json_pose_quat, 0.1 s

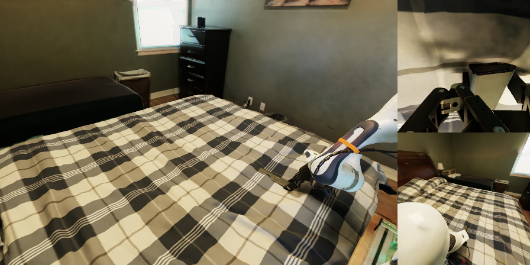R 413 -256 18, 43 8 -90, -17 99 0, 49. Camera 180 543 713, 65 -56 -52, -63 -78 5
{"arm": {"position": [0.413, -0.256, 0.018], "rotation": [0.222, -0.083, 0.971, 0.020], "gripper": 0.049}}

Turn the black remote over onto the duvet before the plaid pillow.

{"arm": {"position": [0.411, -0.256, 0.035], "rotation": [0.216, -0.082, 0.973, 0.022], "gripper": 0.009}}
